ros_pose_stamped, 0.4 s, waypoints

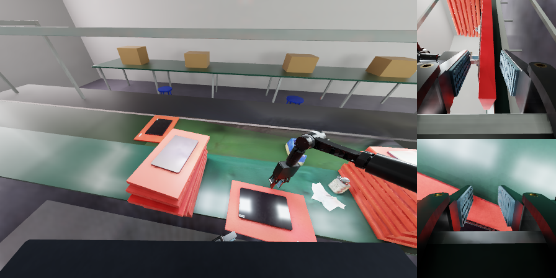R 530 -389 44, 3 0 -100, 16 -99 1, 34. L 284 -110 13, 41 -91 0, 0 -1 -100, 39. Base. Camera 108 2 761, 76 0 -65, 1 -100 0
right_pose: {position: {x: 0.5297, y: -0.3895, z: 0.0443}, orientation: {x: 0.996, y: 0.083, z: 0.014, w: 0.002}}
right_gripper: {position: 0.0335}
left_pose: {position: {x: 0.2844, y: -0.1099, z: 0.0134}, orientation: {x: -0.149, y: 0.690, z: -0.693, w: 0.145}}
left_gripper: {position: 0.0389}
base: {forward: 0.0000, left: 0.0000, turn_left: 0.000}

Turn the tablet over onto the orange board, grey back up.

right_pose: {position: {x: 0.5293, y: -0.3752, z: 0.0459}, orientation: {x: 0.977, y: 0.214, z: 0.014, w: 0.001}}
right_gripper: {position: 0.0364}
left_pose: {position: {x: 0.3053, y: -0.1047, z: 0.0092}, orientation: {x: -0.139, y: 0.694, z: -0.693, w: 0.136}}
left_gripper: {position: 0.0421}
